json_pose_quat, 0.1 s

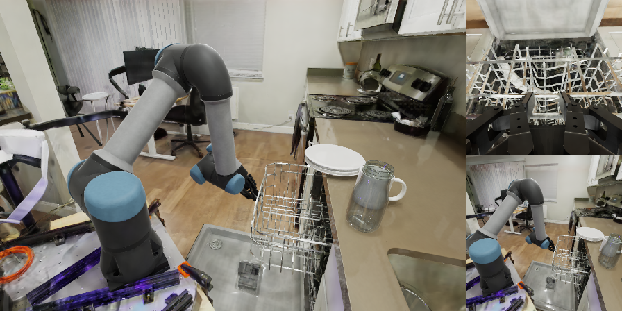R 528 102 -193, 41 -50 -77, 78 63 0, 34. Camera -33 -489 405, 53 72 -44, 81 -59 0
{"arm": {"position": [0.528, 0.102, -0.193], "rotation": [0.309, 0.406, 0.847, -0.147], "gripper": 0.034}}

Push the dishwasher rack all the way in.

{"arm": {"position": [0.582, 0.031, -0.193], "rotation": [0.310, 0.407, 0.846, -0.148]}}
